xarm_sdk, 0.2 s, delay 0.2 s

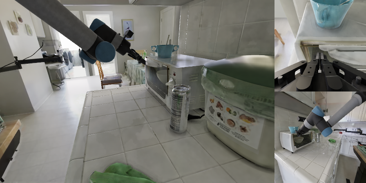R 760 186 186, 78 -15 -61, -19 -98 0, 2. Camera 411 -460 305, 40 84 -37, 90 -44 -4
arm.set_servo_cartesian([760.0, 186.2, 185.7, 179.8, -52.2, -10.8])
arm.set_gripper_position(16)

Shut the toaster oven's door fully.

arm.set_servo_cartesian([766.6, 182.9, 185.7, 179.8, -52.2, -10.9])
arm.set_gripper_position(12)
